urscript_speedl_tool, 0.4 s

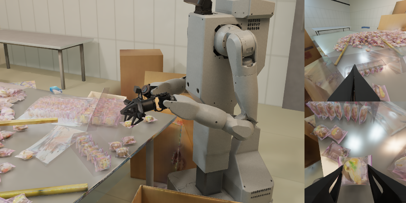R -131 800 1837, -51 74 -44, -66 0 75, 59. L -137 612 1534, -95 17 -28, -28 0 96, 0. Camera 876, 0 34 94, 100 0 0

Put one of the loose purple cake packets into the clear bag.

speedl(in_tool([0.095, 0.001, 0.093, 0.06, 0.02, -0.07]), a=5) # right
rq_move(96) # right
speedl(in_tool([0.000, 0.000, 0.000, 0.00, 0.00, 0.00]), a=5) # left
rq_move(255) # left
